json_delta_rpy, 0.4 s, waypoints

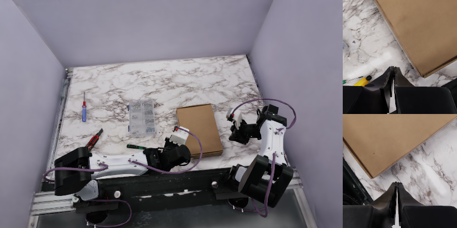R 186 -312 112, 34 59 -73, 83 -56 -7, 0. L 168 -56 97, 71 -36 -61, -48 -88 -4, 0. Camera -129 -25 949, 48 -3 -88, -9 -100 -2

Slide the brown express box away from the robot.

{"right": {"position": {"x": -2.0, "y": 8.4, "z": 5.6}, "rotation": {"roll": 3.1, "pitch": -0.9, "yaw": 0.3}}, "left": {"position": {"x": 4.7, "y": -7.9, "z": 16.5}, "rotation": {"roll": -1.9, "pitch": -1.4, "yaw": 1.5}}}
